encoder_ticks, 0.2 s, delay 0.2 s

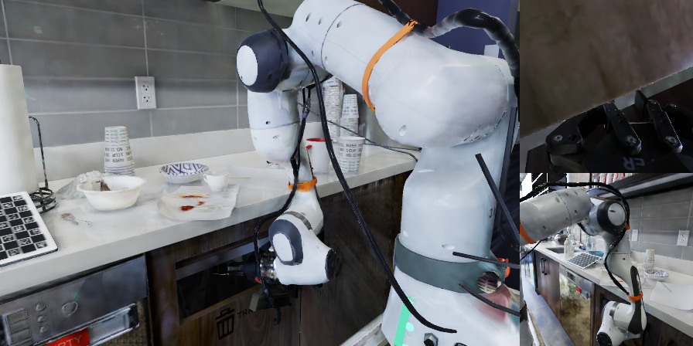R joints -3 63 -9 -121 155 102 -151, 590 -39 -227, 91 26 -32, -13 92 37, 35. Camera -182 486 270, 74 -64 -23, -66 -75 0
2018,2765,1945,674,3816,3207,335,35

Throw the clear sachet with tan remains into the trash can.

2061,2666,1908,586,3762,3363,350,35
